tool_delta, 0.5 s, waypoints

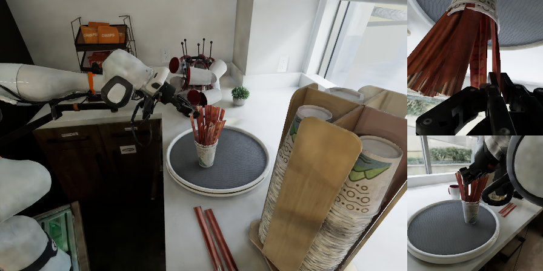R -28 393 710, 78 62 6, -16 12 98, 7. Camera 633, 0 57 82, 100 0 0

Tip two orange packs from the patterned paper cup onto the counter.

R467497467500500500493
